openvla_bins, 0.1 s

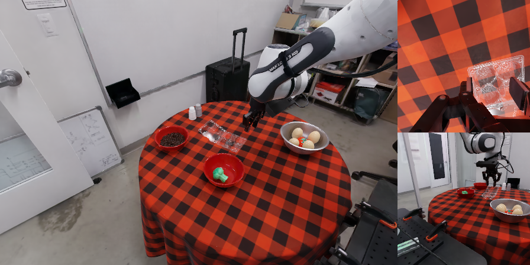R 224 -21 846, -7 73 68, -78 39 -50, 46. Camera 651, -4 -78 -63

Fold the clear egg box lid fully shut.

113 127 132 129 121 123 134
